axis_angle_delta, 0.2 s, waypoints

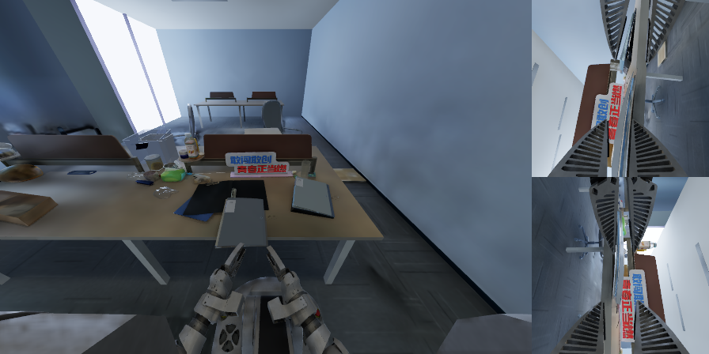R 239 7 20, 89 46 0, 0 0 100, 45. L 251 128 28, 93 -36 1, -3 -10 -99, 32. Base. Camera -113 23 636, 84 0 -55, 0 -100 0

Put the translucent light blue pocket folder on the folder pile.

right position: 0.6 1.7 -0.4; rotation: 0.08 -0.04 1.00 2.6; gripper: 4.4
left position: -0.4 2.5 -0.6; rotation: 0.74 -0.23 0.63 2.4; gripper: 4.2
base: 0.0 0.0 0.0
